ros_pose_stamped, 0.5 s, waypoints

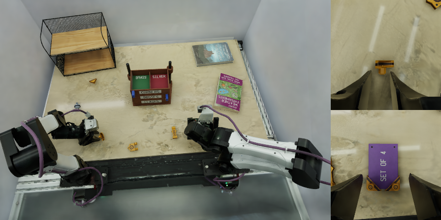R 166 -214 57, 75 -5 -66, -6 -100 2, 79. L 185 267 23, 19 -74 -64, -97 -25 0, 31. Camera -166 -35 902, 47 -3 -88, -8 -100 -1
right_pose: {position: {x: 0.1657, y: -0.2138, z: 0.0573}, orientation: {x: 0.909, y: -0.023, z: 0.415, w: 0.019}}
right_gripper: {position: 0.0786}
left_pose: {position: {x: 0.1852, y: 0.2666, z: 0.0229}, orientation: {x: 0.717, y: -0.554, z: 0.334, w: 0.259}}
left_gripper: {position: 0.0313}

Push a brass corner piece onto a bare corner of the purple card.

left_pose: {position: {x: 0.1822, y: 0.2636, z: 0.0189}, orientation: {x: 0.716, y: -0.555, z: 0.331, w: 0.263}}
left_gripper: {position: 0.0299}
